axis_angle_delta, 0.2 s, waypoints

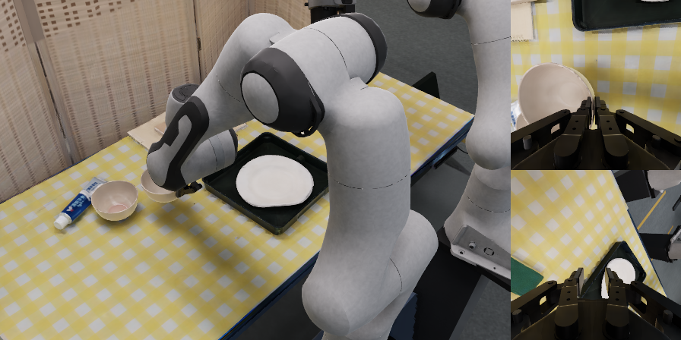R 563 -324 214, -44 37 -82, -62 53 57, 30. L 547 228 107, 23 2 -97, -97 -3 -23, 4. Camera -222 719 1008, 52 -51 -68, -70 -72 0

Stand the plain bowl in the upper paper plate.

right position: -0.2 0.0 0.1; rotation: 0.25 0.30 -0.92 0.2; gripper: 3.1
left position: -0.8 -0.2 2.3; rotation: -0.63 0.71 -0.31 1.0; gripper: 0.0
